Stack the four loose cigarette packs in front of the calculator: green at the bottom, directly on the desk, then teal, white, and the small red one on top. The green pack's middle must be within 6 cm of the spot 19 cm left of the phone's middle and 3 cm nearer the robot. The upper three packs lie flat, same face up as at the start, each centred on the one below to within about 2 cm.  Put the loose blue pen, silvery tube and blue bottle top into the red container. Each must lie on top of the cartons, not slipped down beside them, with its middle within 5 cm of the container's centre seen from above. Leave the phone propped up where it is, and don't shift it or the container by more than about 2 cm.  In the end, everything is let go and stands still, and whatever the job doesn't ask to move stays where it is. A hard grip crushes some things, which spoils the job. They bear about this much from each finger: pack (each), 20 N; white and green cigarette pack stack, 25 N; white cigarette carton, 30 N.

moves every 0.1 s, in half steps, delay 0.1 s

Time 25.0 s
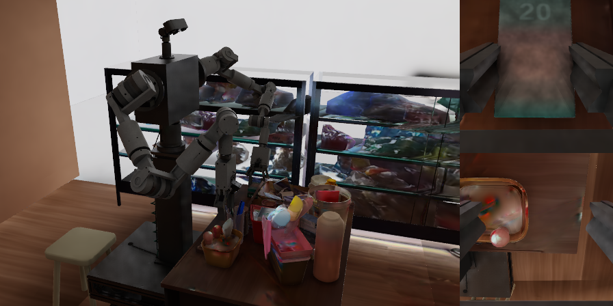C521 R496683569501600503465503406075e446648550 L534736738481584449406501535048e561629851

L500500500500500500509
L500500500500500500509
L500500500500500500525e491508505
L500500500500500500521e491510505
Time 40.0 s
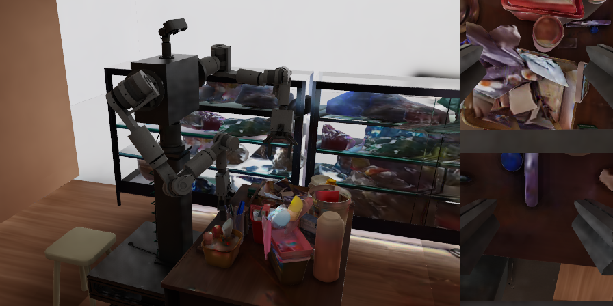C521 R496733658507600498477500403057e446673606 L553670671492595470404501529073e570597771

hold
L495510487501500502500e493502488
L480534452496500506500e480518469
L461560410488500509500e465536453
L451582384483500511500e449550440
L446592375480500510500e439558436
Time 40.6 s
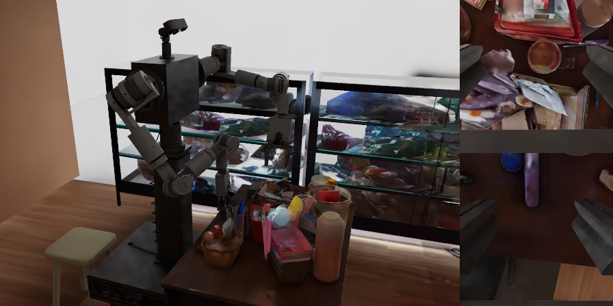C521 R496733658507600498477500403057e446673606 L548679657487592464404498529073e564602764

L448592381479500506500e432558438
L455582393480498503500e432552445
L467560418485498499500e441538458
L480534452491500499500e463522476
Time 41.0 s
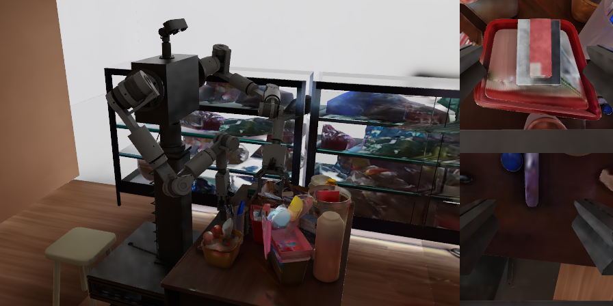C521 R496733658507600498477500403057e446673606 L539697633485585450404499529073e552613752

L489514483e486510492
L497502497
hold
hold
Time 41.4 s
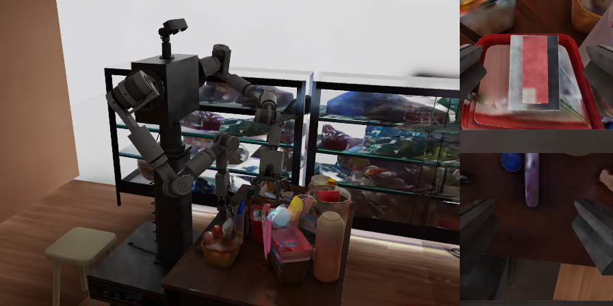C521 R496733658507600498477500403057e446673606 L536700629484584448404500529073e547615749

hold
L500512500
L500524500
L503528501
L500528500
L500528500
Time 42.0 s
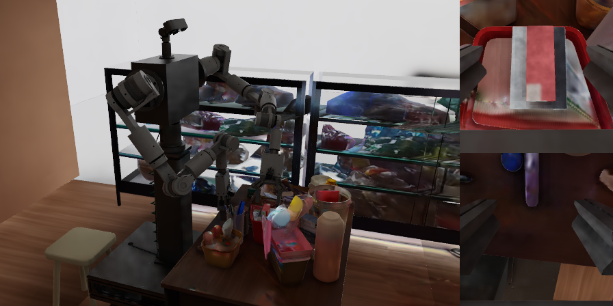C521 R496733658507600498477500403057e446673606 L538705629485584448404501529073e546617748

L497528499
L497520499
L498520501
L500526500
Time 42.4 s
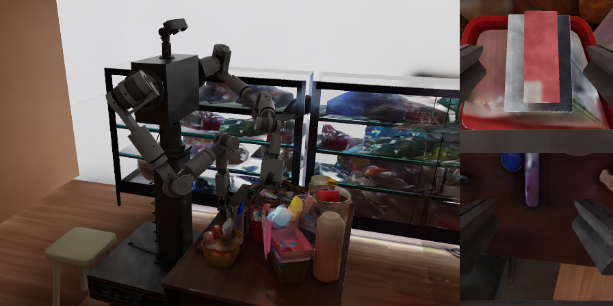C521 R496733658507600498477500403057e446673606 L537710629485584448404501529073e543620748

L500518500e496496495
L498512501500500500495e499494496
L502516499500502500495
L502514499500500500495
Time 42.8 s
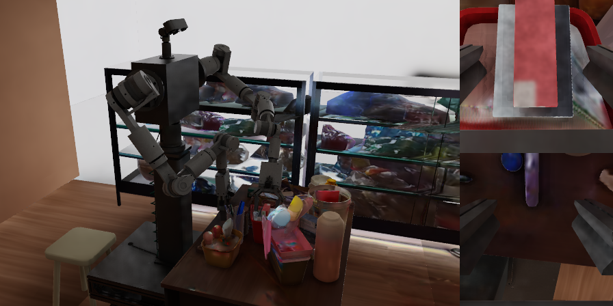C521 R496733658507600498477500403057e446673606 L538715629485584448405501530069e541621746

L498508501500498500495
L498504501500502500495
L500502500500500500495
L500500500500498500495
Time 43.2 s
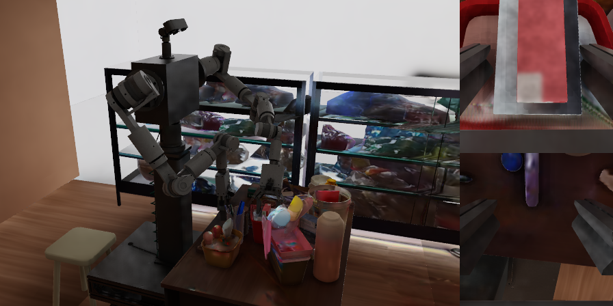C521 R496733658507600498477500403057e446673606 L538716629485584448404501530064e540622746

L500498500498500501495
L502500499500500500495
L502502499500500500495
L498500501500500500495
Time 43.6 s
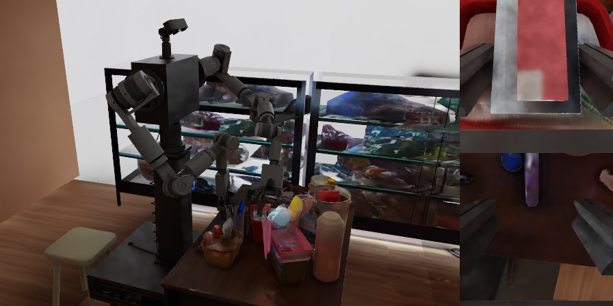C521 R496733658507600498477500403057e446673606 L538716629485584448404501529057e540622746

L500500500500500500495
L502500499500500500495
L500500500500500500495
L498500501500500500495
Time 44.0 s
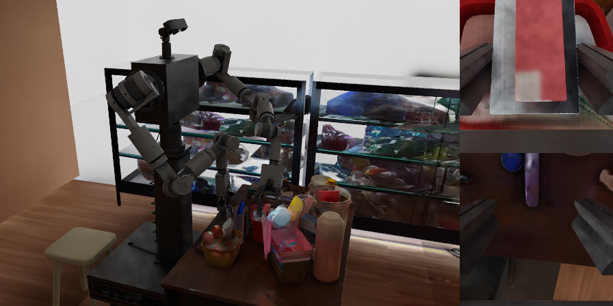C521 R496733658507600498477500403057e446673606 L537716629485584448404501529055e541621747

L503480507500500500508
L505462513
L513438527
L516418541e580440547
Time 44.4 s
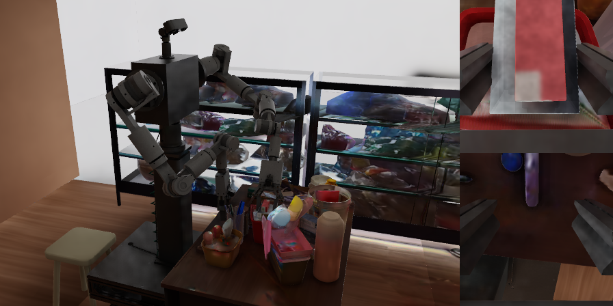C521 R496733658507600498477500403057e446673606 L536710631484584448404500529055e546618750

L526410546499504498500e577434550
L527408549
L526410550
L525408548499502498500
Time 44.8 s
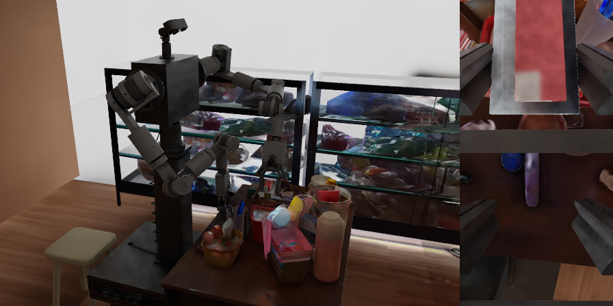C521 R496733658507600498477500403057e446673606 L540692641483584448405500531055e561606761

L522412547
L521418543500502500500
L515440533
L510460522
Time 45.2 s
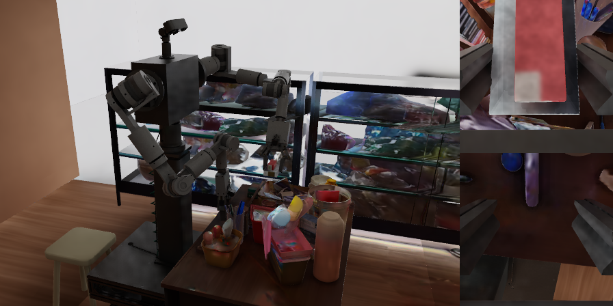C521 R496733658507600498477500403057e446673606 L545672651483584448405501532055e570597770

L506480510
L499496503
hold
hold
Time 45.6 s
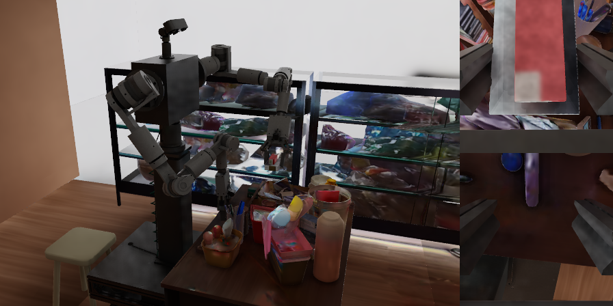C521 R496733658507600498477500403057e446673606 L545670652483584449405500533055e571595773

L495504504500502500500e501508502
L479518517501506502500e502528510
L458536535502512506500e502554521
L443550552501516508500e499580532
L431560565502516510500e494602545
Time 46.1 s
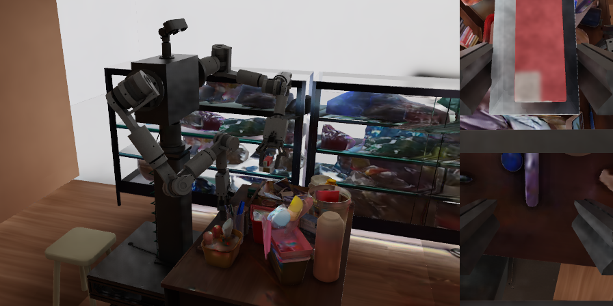C521 R496733658507600498477500403057e446673606 L537676659475583451409497541055e570606778

L430558574500516511500e483616558
L437554582495516510500e475628574
L449552590493512509500e461632588
L462548598494506507500e446630600
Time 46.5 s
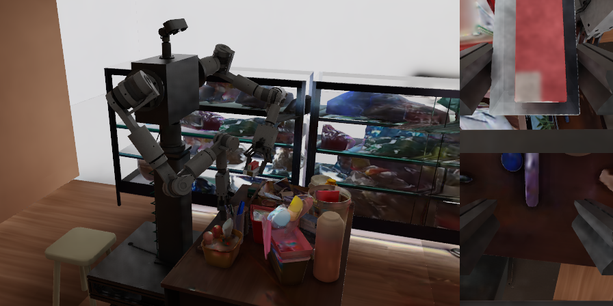C521 R496733658507600498477500403057e446673606 L523687676464580452415493552055e565631792

L482548605494502502500e432622607
L500550611494496500500e420610616
L517548618497490499500e411594620
L528550624500488496500e407574615
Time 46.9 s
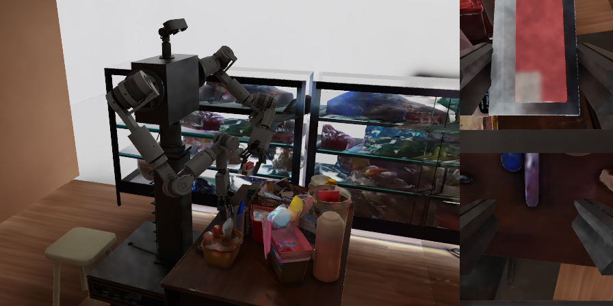C521 R496733658507600498477500403057e446673606 L522695696464578448414495551055e552652812

L533546626504484494500e407558610
L534544628508482493500e410540601
L533540620508486493500e418526589
L527532603508488493500e433516571
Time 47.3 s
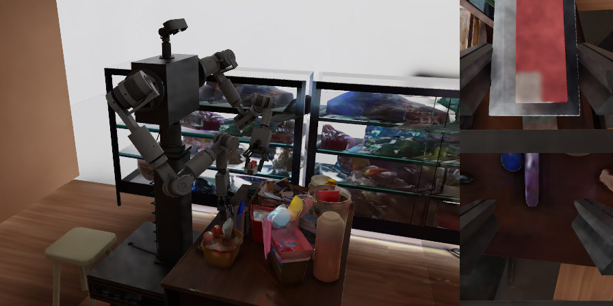C521 R496733658507600498477500403057e446673606 L530704723474581447409499542055e534664834

L517522579509488495500e449508552
L510514548506494498500e472502528
L503506518e489500511
hold
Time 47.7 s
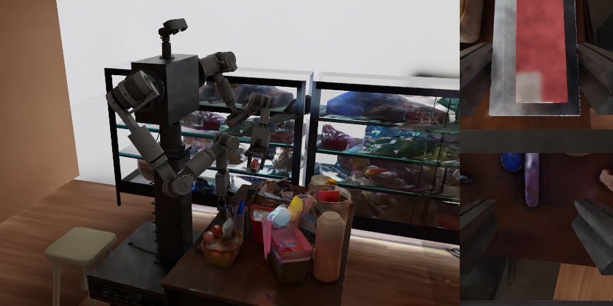C521 R496733658507600498477500403057e446673606 L533708737480584450407500537055e524666844

hold
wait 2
L500512500
L500524500
L500528500
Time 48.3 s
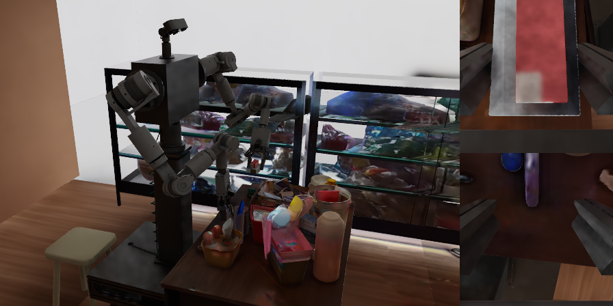C521 R496733658507600498477500403057e446673606 L533710738480584450407500537055e523666845

L500526500
L500526500
L500528500
L500522500
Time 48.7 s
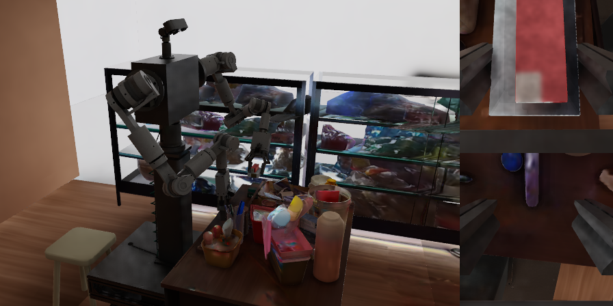C521 R496733658507600498477500403057e446673606 L534716738480584450407500536055e520666846

L500522500
L500526500e480508497
L498528501e478508498
L498528501
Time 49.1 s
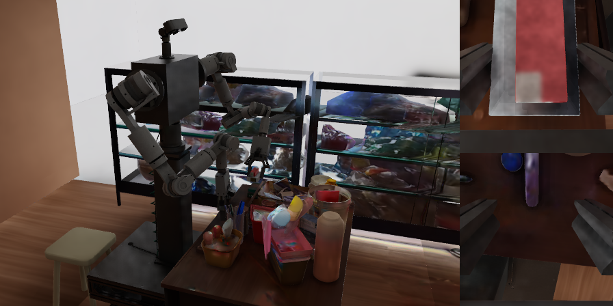C521 R496733658507600498477500403057e446673606 L533721738480584450407500537055e517667846

L500528500
L500526500
L500522500
L500518500
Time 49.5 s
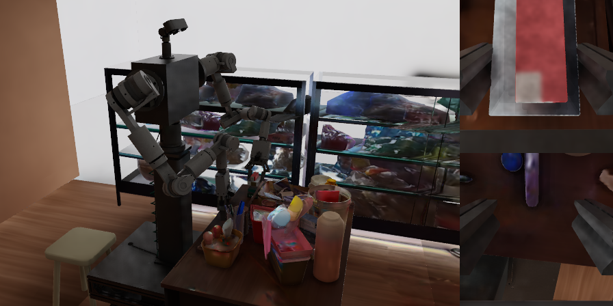C521 R496733658507600498477500403057e446673606 L534727738480584450407500536055e515668847

L500516500
L500512500
L500508500
L499504498
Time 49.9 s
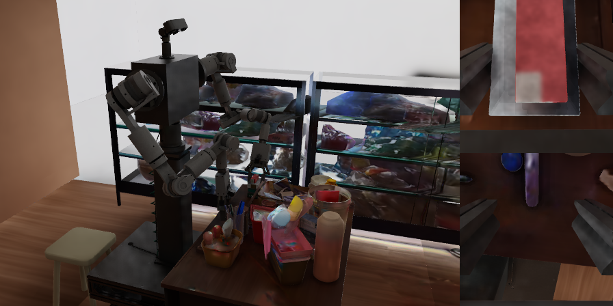C521 R496733658507600498477500403057e446673606 L534730738480584450407500536055e514668847

L499502498
L500502500500500500514
L500500500500500500509
L500500500500500500517
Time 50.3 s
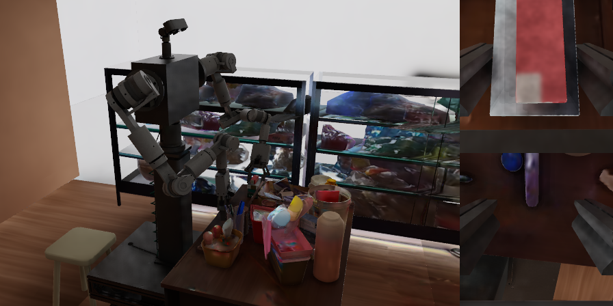C521 R496733658507600498477500403057e446673606 L534731738480584450407500536063e514669846

L500500500500500500511
L500496500500500500509
L500494500e492504497
L500482500e496504495
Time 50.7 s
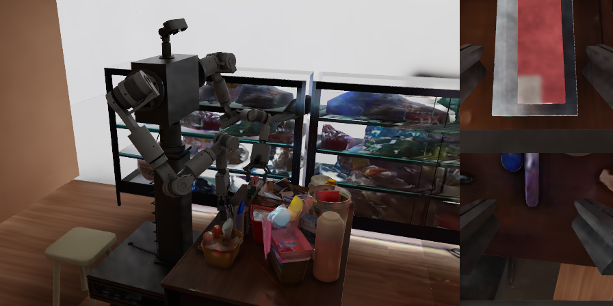C521 R496733658507600498477500403057e446673606 L534730738480584450407500536072e514669846

L500468500
L500446500
L502428499
L519422504
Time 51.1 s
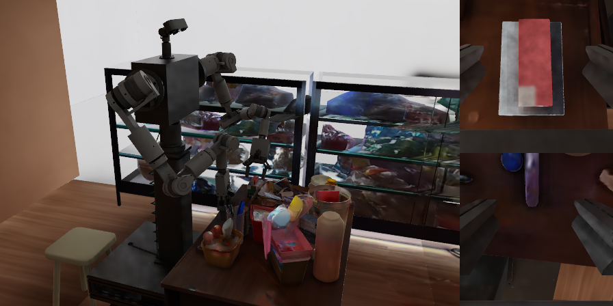C521 R496733658507600498477500403057e446673606 L533721737480584450407500536072e516668845

L531420508
L540430510
L545444513
L535460508
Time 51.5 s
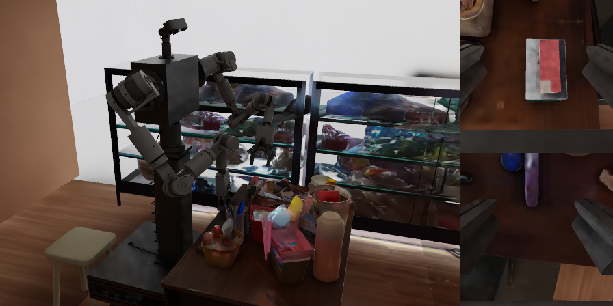C521 R496733658507600498477500403057e446673606 L540706739480584449407500537072e526665843

L523474504
L510488503
L503496501
hold
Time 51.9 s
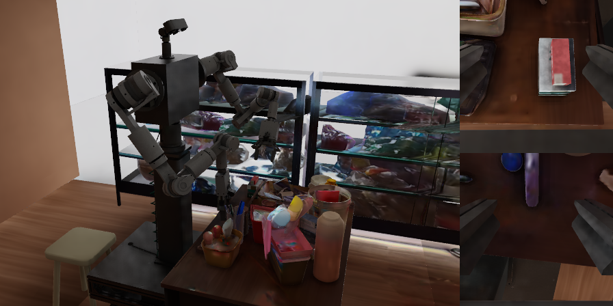C521 R496733658507600498477500403057e446673606 L544701740480584449407500537072e531663843

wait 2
R504510500498500490495
R507518502495500481495
R505522502494500479491
R506520504496498478491
